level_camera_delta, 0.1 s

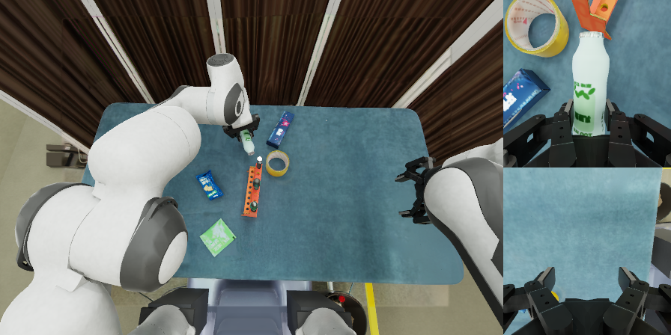R 369 545 125, -8 100 3, -9 2 -100, 76. L -26 757 404, 16 98 -14, -94 11 -32, 34. Camera 848, 0 94 34, 100 0 0

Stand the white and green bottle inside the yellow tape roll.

R465495523506509507501 L512473500491490490467
